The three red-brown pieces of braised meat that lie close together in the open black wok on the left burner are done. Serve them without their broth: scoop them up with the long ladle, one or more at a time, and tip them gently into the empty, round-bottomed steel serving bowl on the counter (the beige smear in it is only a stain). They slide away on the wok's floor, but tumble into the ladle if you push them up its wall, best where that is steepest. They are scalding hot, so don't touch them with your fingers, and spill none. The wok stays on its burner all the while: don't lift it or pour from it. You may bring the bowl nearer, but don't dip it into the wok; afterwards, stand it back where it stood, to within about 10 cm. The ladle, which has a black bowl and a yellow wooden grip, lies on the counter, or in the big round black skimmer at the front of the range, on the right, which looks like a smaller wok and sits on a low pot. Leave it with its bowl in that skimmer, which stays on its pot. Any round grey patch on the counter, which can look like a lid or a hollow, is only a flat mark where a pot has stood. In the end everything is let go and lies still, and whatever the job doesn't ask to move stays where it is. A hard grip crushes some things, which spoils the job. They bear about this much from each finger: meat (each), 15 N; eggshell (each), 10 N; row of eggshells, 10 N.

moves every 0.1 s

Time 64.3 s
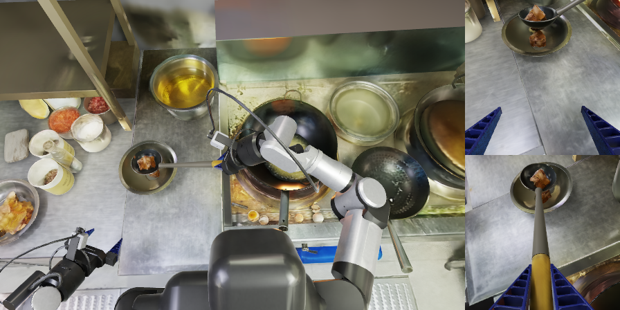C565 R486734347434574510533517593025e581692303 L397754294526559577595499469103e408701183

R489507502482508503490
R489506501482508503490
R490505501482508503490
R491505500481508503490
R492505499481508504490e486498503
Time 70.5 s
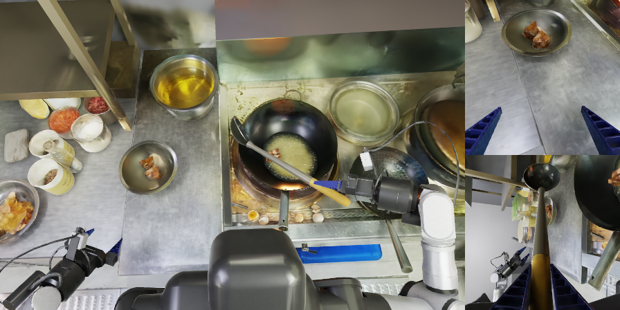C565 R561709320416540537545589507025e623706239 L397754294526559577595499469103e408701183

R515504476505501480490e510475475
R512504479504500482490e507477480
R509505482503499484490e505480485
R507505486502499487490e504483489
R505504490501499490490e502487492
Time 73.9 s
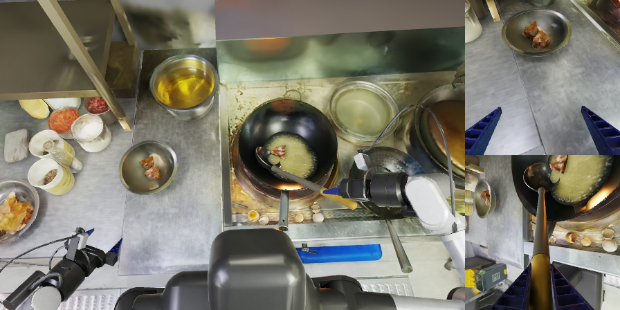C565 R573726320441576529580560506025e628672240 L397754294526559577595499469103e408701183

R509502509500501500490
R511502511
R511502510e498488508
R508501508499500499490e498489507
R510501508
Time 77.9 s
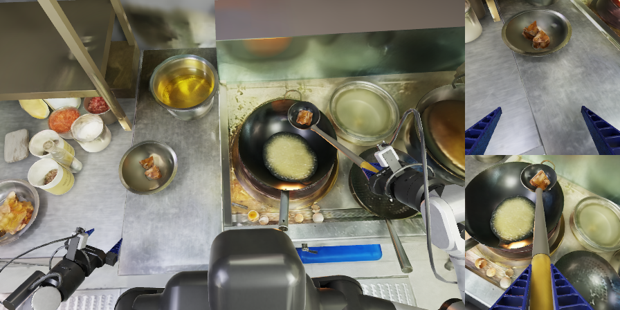C565 R602713336473570566585484551025e628682230 L397754294526559577595499469103e408701183

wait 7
R499500501e500502500
R498502503501500502490e500505502
R495506505501500504490e500511503
R492509507500500505490e499515507
R487510510500499506490e499519512
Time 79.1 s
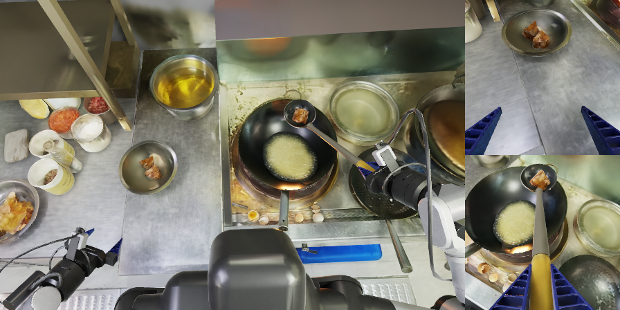C565 R599715338469568567585488551025e628687233 L397754294526559577595499469103e408701183

R481513512500498508490e497523515
R473515515500497509490e496525519
R465515517499495509490e494526525
R455514519499493509490e491527531
R446514519499491509490e488526535
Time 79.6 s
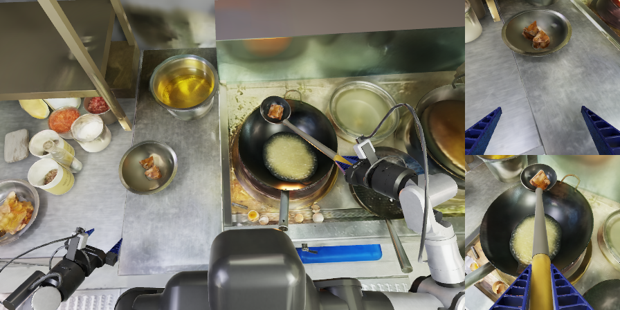C565 R583723347454562563581501558025e625699245 L397754294526559577595499469103e408701183

R436512518499489508490e485524539
R428509516499487506490e481520544
R421505512500484504490e478515547
R418503508500483502490e475509548
R416501503501482500490e472504549
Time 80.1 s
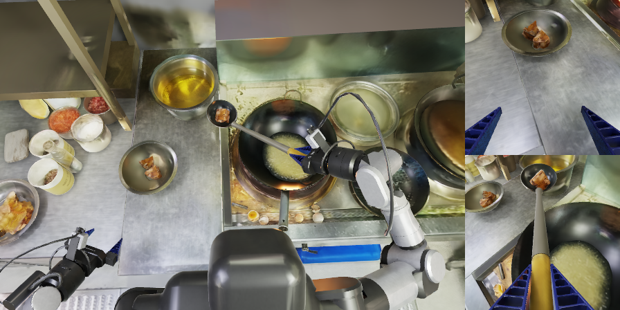C565 R545727355435558548563507577025e615707268 L397754294526559577595499469103e408701183

R417499497502482498490e469498547
R421499492502482496490e468493545
R427498489503482494490e467488542
R436499487504484492490e468485537
R445500486505485491490e470483531
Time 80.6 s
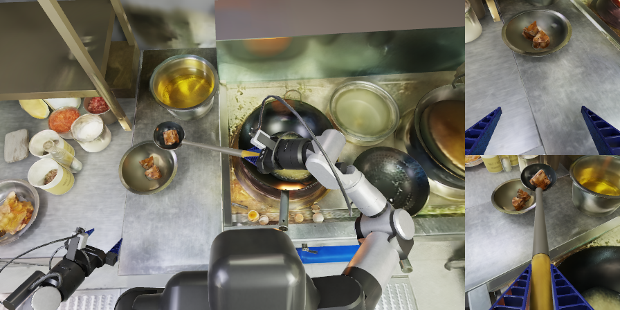C565 R509726352429563530538498593025e601703289 L397754294526559577595499469103e408701183

R454501485505487491490e473483526
R463502487505489492490e476484521
R472503490505492493490e481486515
R481502493504494494490e486489511
R489500496502497497490e491493506
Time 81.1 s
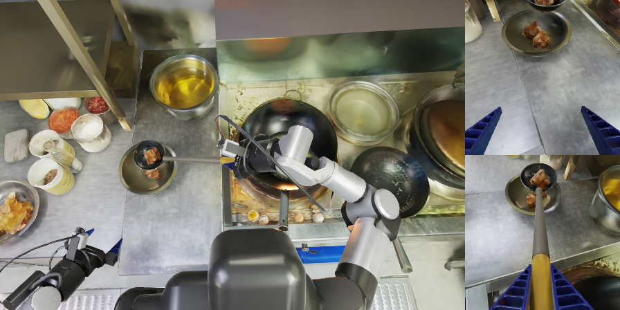C565 R493727347432570524522488597025e591697298 L397754294526559577595499469103e408701183

R496500499e497497503
hold
hold
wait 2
R498502500498501500490
R496503498495502500490
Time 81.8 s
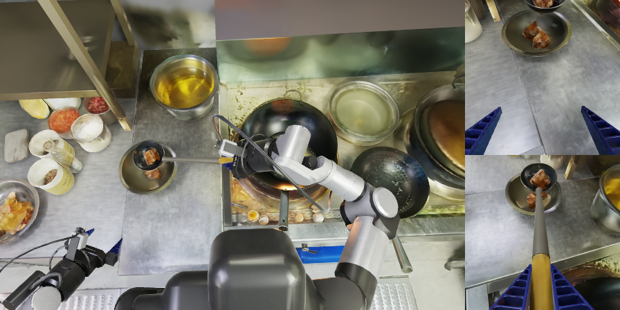C565 R492727347433570523523490597025e590696299 L397754294526559577595499469103e408701183

R492506494490503501490
R490508492487504501490
R493507495490504501490e495493504
R493506495490504501490e495491504
R492507495487505501490
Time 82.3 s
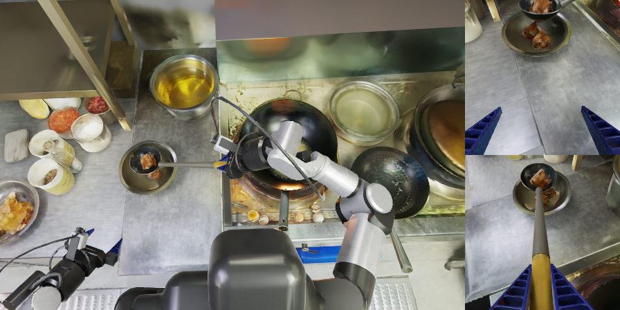C565 R488730344432572514530509595025e586694301 L397754294526559577595499469103e408701183

R491508494488504501490
R491508494488504501490
R490508494486505501490
R492507494488504501490e492496504
R492507495487505501490e493496503
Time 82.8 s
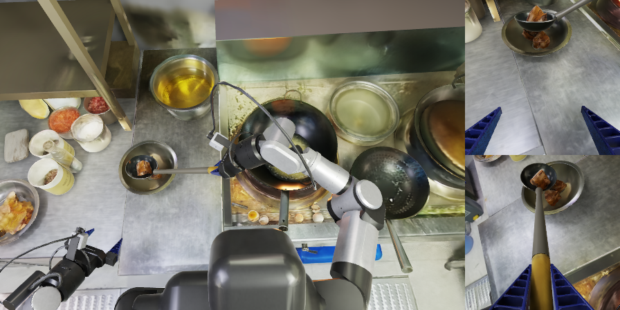C565 R483734341431572504537531588025e581695303 L397754294526559577595499469103e408701183

R491508495485506502490
R493507496489504501490
R495507494488505501490
R493508492484507503490
R491509491481507504490
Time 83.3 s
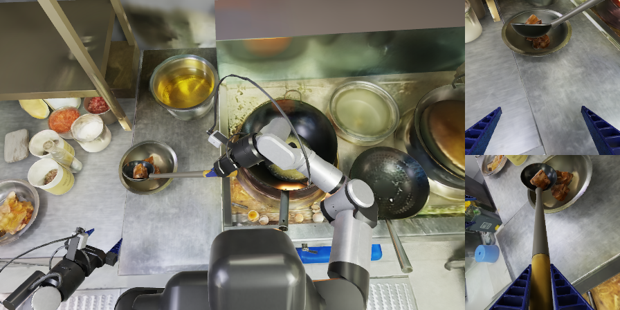C565 R479737339427568494544553573025e576697303 L397754294526559577595499469103e408701183

R492509492481508503490e494505500
R492508493482508503490e495504500
R493508494482508503490
R494506494482508505490
R495504494482508505490
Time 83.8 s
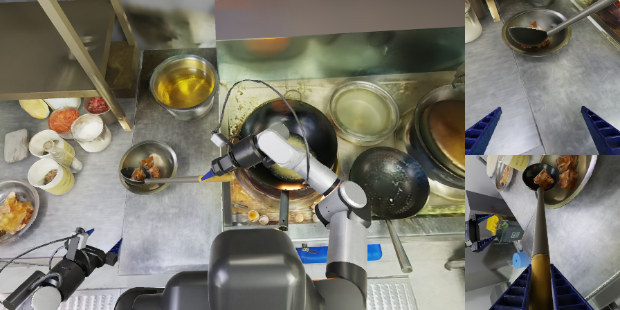C565 R475741336420559485547576545025e574702303 L397754294526559577595499469103e408701183

R497502495482508506490
R497501494482507506490
R498501494482508506490
R498500493482508506490
R498500494482508507490
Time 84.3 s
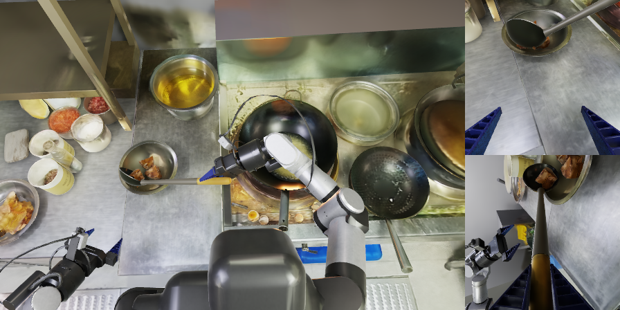C565 R474741334412544482542590512025e574709300 L397754294526559577595499469103e408701183

R498499494482507507490
R498498495482508506490
R498498495482508506490
R499497494485506506490
R498497494486505505490
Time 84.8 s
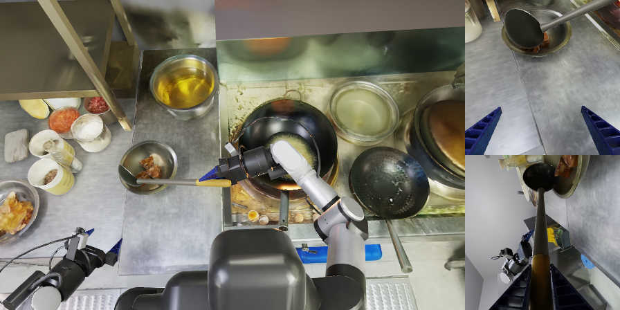C565 R473741333406529485532593480025e576716295 L397754294526559577595499469103e408701183

R498495494489504504490
R499495494492502504490
R500487495496501504490
R501482496498500504490
R501474496501499505490
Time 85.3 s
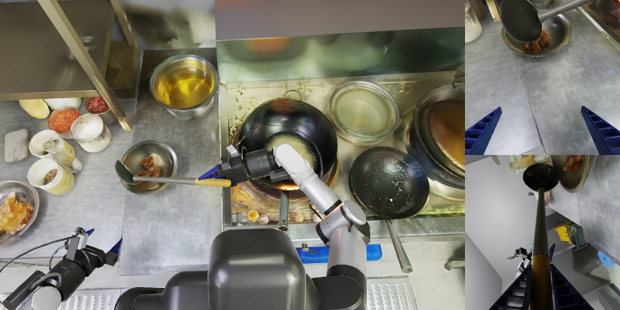C565 R473735332403522486525592471025e578718293 L397754294526559577595499469103e408701183

R502471496503498505490
R501476497502498504490
R501483497
R501492496
R500496496
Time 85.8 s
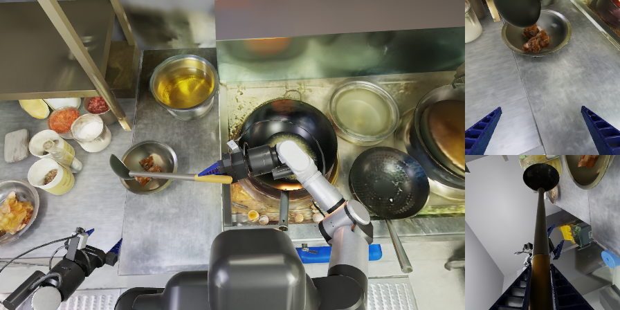C565 R473728333403519486522594473025e580716294 L397754294526559577595499469103e408701183

R500498496
R500498496
R500498496
R500498496
R499498497
R500499498
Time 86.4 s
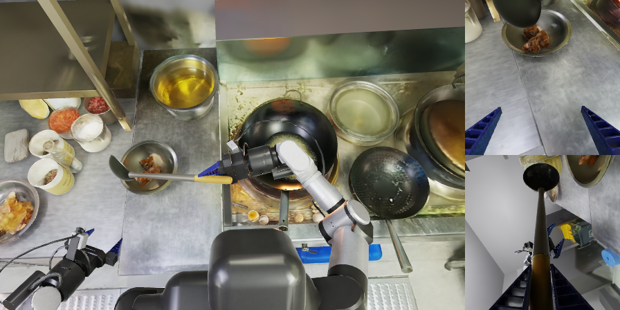C565 R473727332403518485522594473025e580716294 L397754294526559577595499469103e408701183

hold
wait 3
R502500501502501501490e502501498
R508498506504502502490e506504496
R517496514506504504490e509506493
R527495520509507506490e514508489
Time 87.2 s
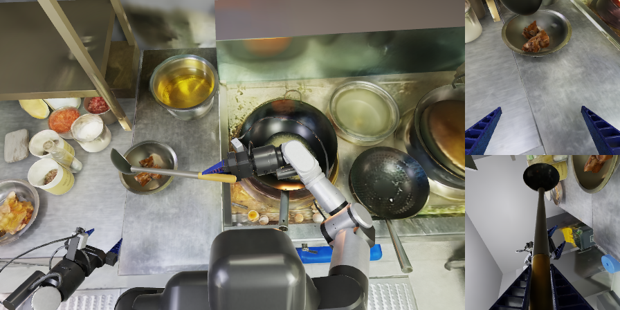C565 R476726334402515488518596478025e582717292 L397754294526559577595499469103e408701183

R536496524511509507490e519511484
R546496528514511507490e522512480
R556497530518513506490e525512476
R567498531520515504490e528511472
R576500528522517501490e529510468
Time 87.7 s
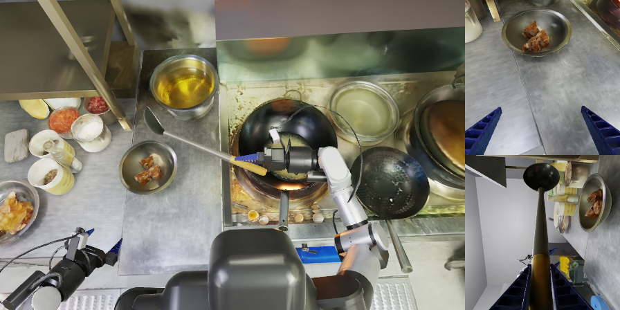C565 R506724348401505514506599510025e594723279 L397754294526559577595499469103e408701183

R583502524524518498490e530508464
R589503518525518495490e529505461
R593503512526518491490e528502460
R596502505526518487490e527498458
R595500498526517484490e526495457
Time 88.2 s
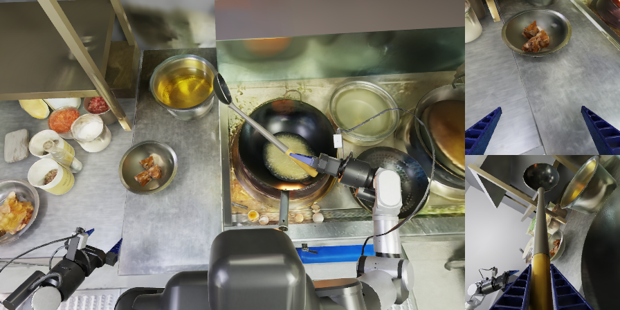C565 R552724352411505546531582549025e607724259 L397754294526559577595499469103e408701183

R591498492525515481490e524491458
R586495486523513478490e521488460
R579492482521512477490e518486462
R571489480519510476490e516485464
R561489479516507476490e513484469
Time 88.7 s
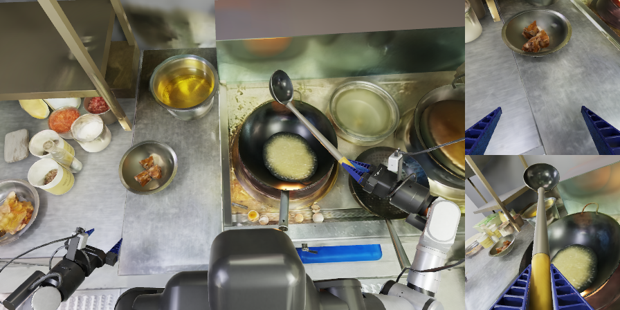C565 R592721343428517567567538563025e616718239 L397754294526559577595499469103e408701183

R552487480513506478490e511484474
R543488482511505481490e509485477
R533489484508503483490e507487482
R523492488505501488490e505490488
R513495494503501493490e503494494
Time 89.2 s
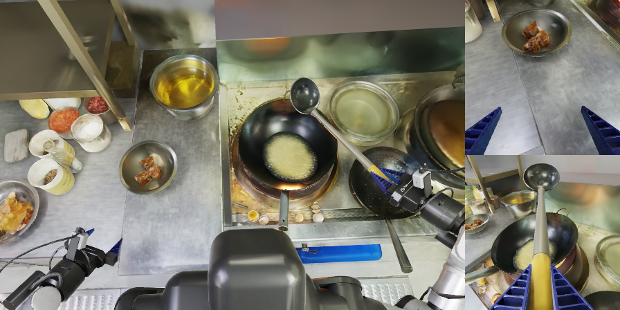C565 R608716334437526573577507563025e620712230 L397754294526559577595499469103e408701183

R506498498e501498497
R502500500
R502501501
R502501501
R502501501
R502501501
R502500501
hold
R517510498500504498490e499502496
R558536486498513493490e495506485
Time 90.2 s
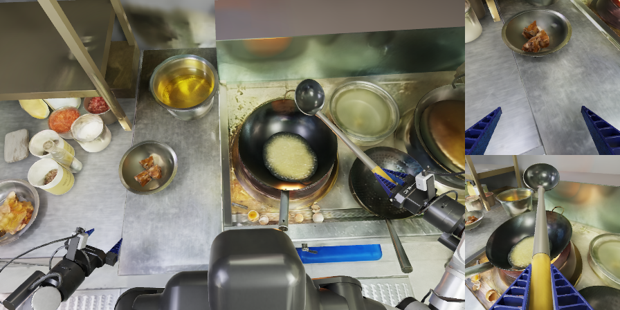C565 R612716333440528575579504562025e620712229 L397754294526559577595499469103e408701183

R603569459493524489490e489509471
R625592422487530487490e485510461
R575558442490518493490e490505475
R560555429489516494490e490503476
R559559410487516491490e487503473
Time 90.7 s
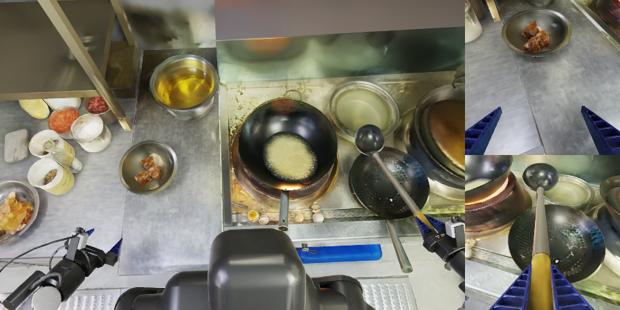C565 R655748306476548585595493531025e614716216 L397754294526559577595499469103e408701183

R549560410485516496490e487502474
R515519464495505500490e496499491
R502500495
R499498500
R499498501
R499498501
R499499501
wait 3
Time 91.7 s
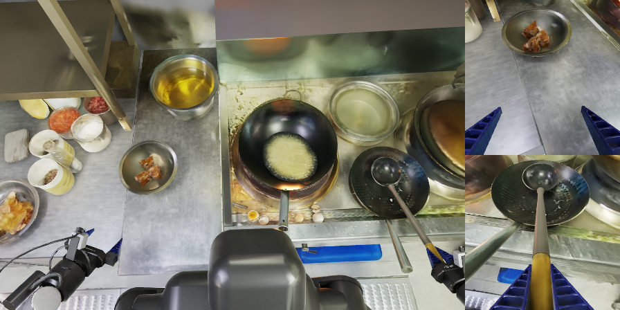C565 R666763282489559580598494518025e611716210 L397754294526559577595499469103e408701183

hold
R499503500
R499506500
R500509500
R501509500e501493493
R501508499e502491491
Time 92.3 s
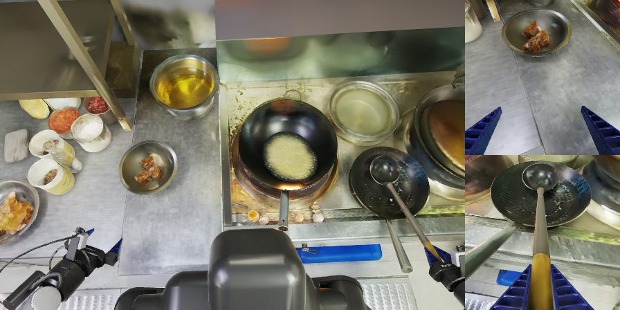C565 R666765284489558581598494518025e611715209 L397754294526559577595499469103e408701183

R500509496
R500508497500501499490
R501505499
R500504500e502494496
R500504501e504491497
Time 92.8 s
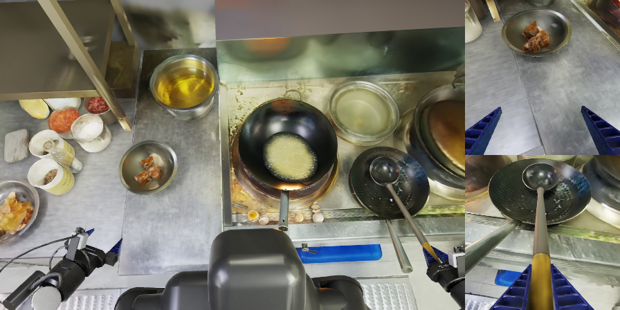C565 R666768283490558581598492518025e611714208 L397754294526559577595499469103e408701183

R500507497
R500506497
R501503499
R501503500
R501504500
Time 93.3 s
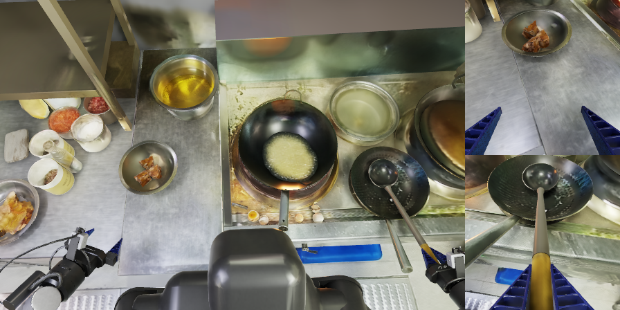C565 R666770282490558581598493518025e611713207 L397754294526559577595499469103e408701183

R501504500e503495500
R500504500e503494499
R500505498
R500506498
R501504499
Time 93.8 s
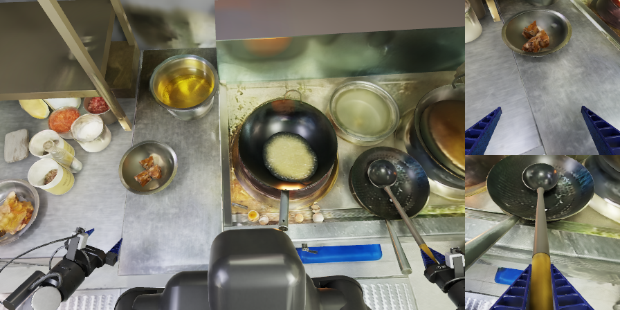C565 R666771283490558581598493518025e612712207 L397754294526559577595499469103e408701183

R501502499
hold
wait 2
R500501500500500500517
R500501500500500500517
R500501500500500500514
